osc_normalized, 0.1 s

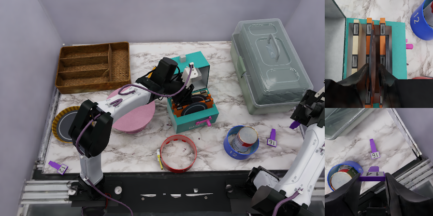R 183 -428 261, 53 -36 -77, -55 -84 1, 37. L 335 -74 149, 16 -83 -53, -95 -28 15, 13. Camera -156 38 956, 48 0 -88, -1 -100 -1

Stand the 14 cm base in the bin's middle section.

[0.000, 0.000, 0.000, 0.000, 0.000, 0.000, 1.00, 0.001, -0.002, 0.003, 0.000, 0.000, 0.000, 0.69]
